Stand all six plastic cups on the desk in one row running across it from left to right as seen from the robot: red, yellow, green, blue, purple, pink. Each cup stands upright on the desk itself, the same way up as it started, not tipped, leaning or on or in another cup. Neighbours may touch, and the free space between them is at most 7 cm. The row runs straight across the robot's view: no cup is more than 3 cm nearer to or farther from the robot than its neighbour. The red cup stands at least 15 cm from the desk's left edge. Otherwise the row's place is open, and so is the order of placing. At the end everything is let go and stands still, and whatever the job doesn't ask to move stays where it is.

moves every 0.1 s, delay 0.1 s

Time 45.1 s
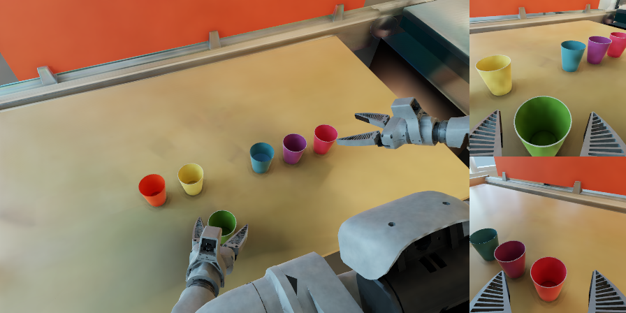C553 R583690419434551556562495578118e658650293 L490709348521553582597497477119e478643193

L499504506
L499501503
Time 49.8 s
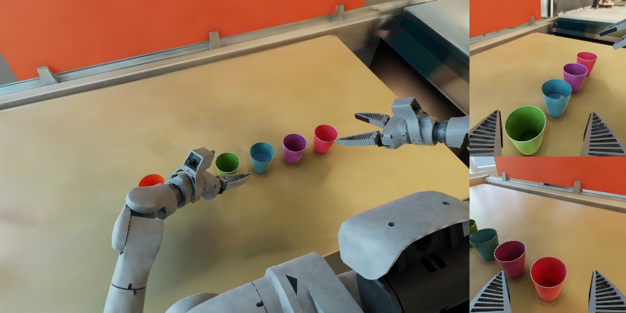C553 R583690419434551556562495578118e658650293 L497692383557551565576499435119e441662244

L526495459
L518496470
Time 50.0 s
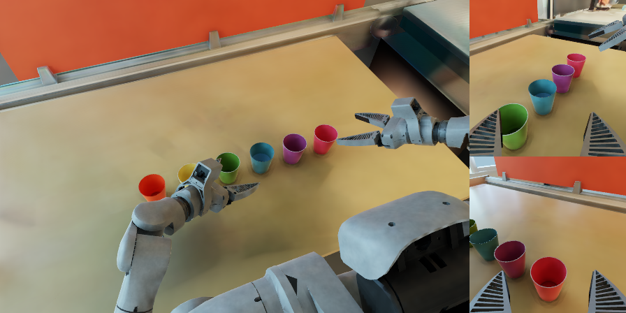C553 R583690419434551556562495578118e658650293 L502690375557550565576499435119e444662236

L514497477499500498500
L507498488
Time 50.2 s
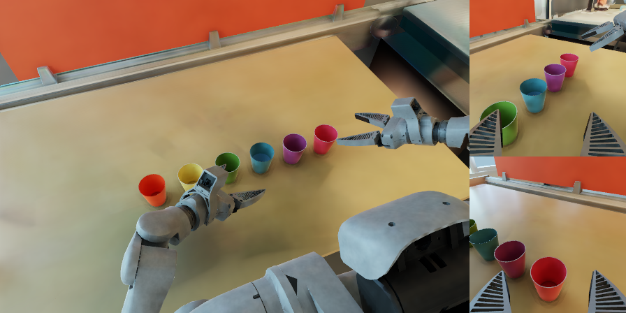C553 R583690419434551556562495578118e658650293 L505689370557550565576498435119e446661231

L504499494
L501499498
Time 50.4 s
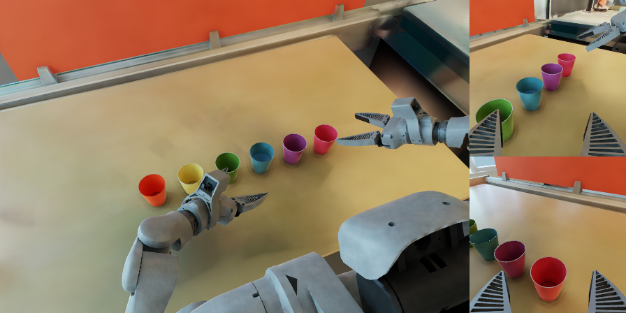C553 R583690419434551556562495578118e658650293 L506689368557550565576497435119e448661229

L501499499
L502498500
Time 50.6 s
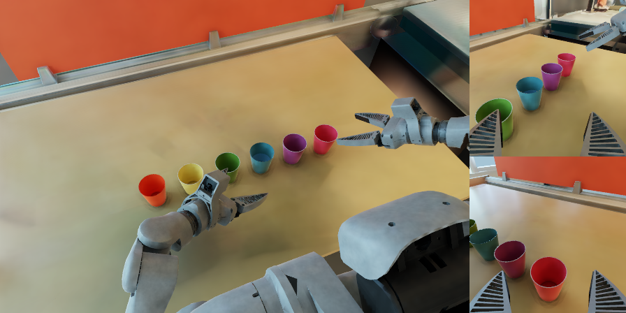C553 R583690419434551556562495578118e658650293 L506690367557550565576497435119e448661229

L502498500
L501499500
